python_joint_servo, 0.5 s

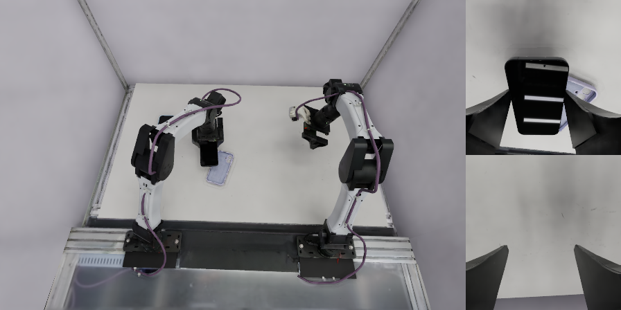R joints 0 113 104 -78 -23 -84, 383 -268 137, 4 39 -92, 100 -10 0, 89. L joints -26 120 97 -54 -10 -31, 388 133 61, 26 7 -96, 11 -99 -4, 72. Camera -168 14 949, 49 2 -87, 3 -100 0
right.servo_j([0.007, 1.980, 1.815, -1.369, -0.401, -1.465])
right.gripper.move(0.089)
left.servo_j([-0.462, 2.101, 1.695, -0.935, -0.168, -0.546])
left.gripper.move(0.072)

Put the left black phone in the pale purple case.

right.gripper.move(0.090)
left.servo_j([-0.593, 1.982, 1.535, -0.824, -0.084, -0.363])
left.gripper.move(0.055)
